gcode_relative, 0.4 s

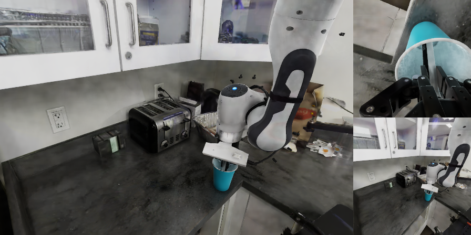R 497 -114 101, 16 -21 -97, 81 59 0, 19. Camera 72 333 591, 79 -42 -44, -46 -89 2

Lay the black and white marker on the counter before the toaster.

G91 G1 X-9.8 Y2.3 Z45.7 A0.0 B0.0 C0.0 S0.1
